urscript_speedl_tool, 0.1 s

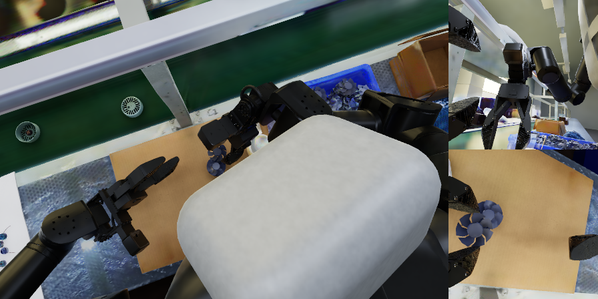R -19 751 110, -38 89 -27, -57 1 82, 50. L -124 619 74, 77 -28 57, 25 96 12, 67. Camera 847, 0 99 15, 100 0 0

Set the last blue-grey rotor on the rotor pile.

speedl(in_tool([0.039, -0.062, 0.064, -0.11, 0.03, -0.03]), a=5) # right
rq_move(129) # right
speedl(in_tool([0.000, 0.000, 0.000, 0.00, 0.00, 0.00]), a=5) # left
rq_move(67) # left
